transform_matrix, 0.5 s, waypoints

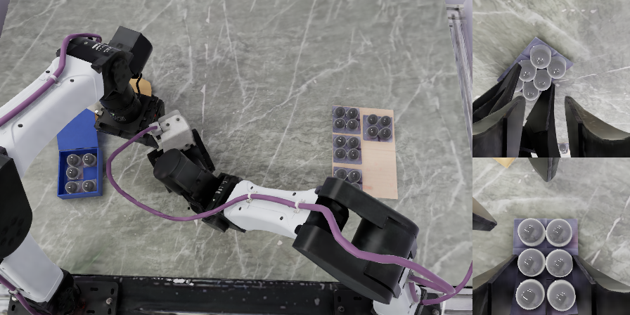R 285 109 31, 70 43 -57, 53 -85 2, 50. L 314 153 93, 0 -3 -100, 96 -29 1, 36. Camera 15 -10 833, 33 0 -94, 3 -100 1
right matrix: 0.473 0.534 0.701 0.285 0.321 -0.845 0.427 0.109 0.821 0.023 -0.571 0.031; gripper: 0.050
left matrix: 0.286 0.958 0.002 0.314 0.958 -0.286 -0.030 0.153 -0.028 0.010 -1.000 0.093; gripper: 0.036

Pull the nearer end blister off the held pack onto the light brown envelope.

right matrix: 0.450 0.479 0.754 0.292 0.248 -0.878 0.409 0.116 0.858 0.003 -0.514 0.033; gripper: 0.045
left matrix: 0.255 0.967 -0.013 0.314 0.967 -0.255 -0.007 0.151 -0.010 -0.011 -1.000 0.063; gripper: 0.037
